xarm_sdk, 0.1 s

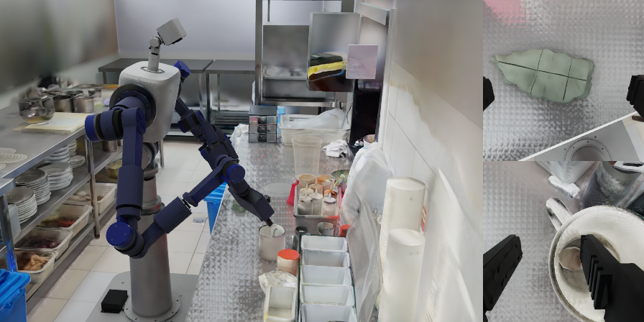R 470 -341 110, 43 36 -83, 64 -77 0, 36. L 328 -9 116, 50 -19 -84, -35 -94 0, 82. Camera 539 -1776 843, -10 93 -34, 99 10 0
right.set_servo_cartesian([469.8, -340.6, 110.4, -180.0, -34.4, 39.6])
right.set_gripper_position(378)
left.set_servo_cartesian([328.0, -9.5, 116.0, -179.7, -32.5, -20.8])
left.set_gripper_position(845)

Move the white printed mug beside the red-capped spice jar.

right.set_servo_cartesian([469.9, -340.5, 101.6, -179.9, -34.4, 39.5])
right.set_gripper_position(377)
left.set_servo_cartesian([329.1, -8.5, 114.4, -179.6, -32.5, -20.8])
left.set_gripper_position(849)
